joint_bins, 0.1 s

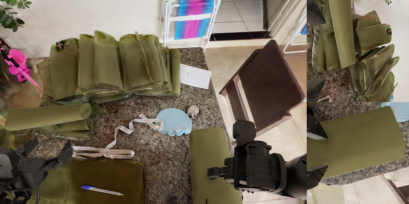R joints -88 -105 102 -146 -156 28 -74, 211 -323 115, 1 -1 -100, -28 -96 1, 59. L joints 29 16 19 -161 32 70 6, 384 241 142, 83 -10 -55, -13 -99 -2, 108. Camera 159 -82 754, 49 -5 -87, -8 -100 1

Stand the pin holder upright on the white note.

126 135 127 129 132 119 127 153 128 128 128 128 128 128 128 255
